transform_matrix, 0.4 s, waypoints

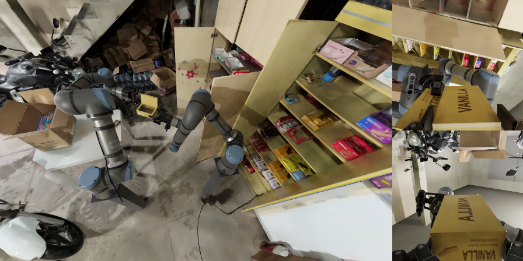R 434 99 432, 45 86 22, -88 47 -2, 79. L 527 138 489, -48 -88 -3, 18 -13 97, 88. Camera -324 -13 1188, 57 -20 -80, -21 -97 10
right matrix: 0.116 -0.884 0.453 0.434 0.186 0.467 0.864 0.099 -0.976 -0.016 0.219 0.432; gripper: 0.079
left matrix: 0.858 0.180 -0.481 0.527 -0.463 -0.132 -0.876 0.138 -0.221 0.975 -0.030 0.489; gripper: 0.088

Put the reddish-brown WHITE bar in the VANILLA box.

right matrix: 0.115 -0.884 0.453 0.434 0.185 0.467 0.865 0.099 -0.976 -0.015 0.217 0.432; gripper: 0.062
left matrix: 0.859 0.178 -0.480 0.546 -0.463 -0.132 -0.877 0.173 -0.219 0.975 -0.032 0.489
